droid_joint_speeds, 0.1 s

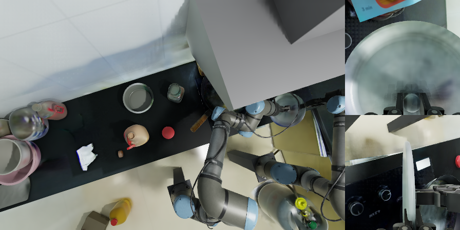R joints -118 -84 -100 -103 124 160, 339 -461 320, 3 63 -78, 22 76 62, 6. L joints -128 -114 -90 -41 42 -33, 347 -394 270, -22 -77 -59, -16 -57 80, 22. Camera 415 233 1330, 9 -3 -100, -30 -95 0

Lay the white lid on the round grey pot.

[0.00, 0.00, 0.00, 0.00, 0.00, 0.00, 0.49, 0.00, 0.00, 0.00, 0.01, 0.00, 0.00, 1.00]
